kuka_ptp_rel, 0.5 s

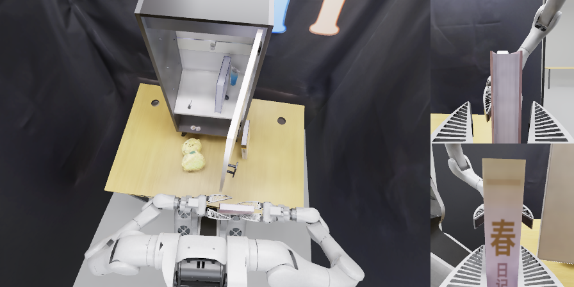R joints -116 -69 -7 -91 45 49 66, 169 -158 221, 6 97 -22, 100 -6 0, 48. L joints 92 46 31 -109 -23 -24 -53, 174 -101 252, -5 -100 -3, -100 5 -1, 89. Camera 51 -27 1420, 37 0 -93, 4 -100 1

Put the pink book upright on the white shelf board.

R: PTP_REL {A1 -0.15, A2 -0.44, A3 -0.09, A4 -0.18, A5 0.15, A6 0.10, A7 -0.38}
R: GRIP(4.5)
L: PTP_REL {A1 -0.33, A2 -0.13, A3 0.21, A4 -0.50, A5 0.34, A6 0.85, A7 0.14}
L: GRIP(0.0)
